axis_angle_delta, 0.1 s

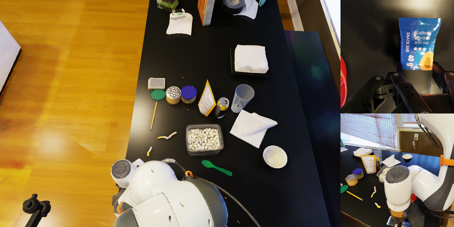R 311 349 18, -1 0 -100, -29 96 0, 45. Camera 183 132 1138, 44 13 -89, 29 -96 0

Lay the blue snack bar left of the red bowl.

rotation: 0.19 0.30 0.93 0.1; gripper: 6.4
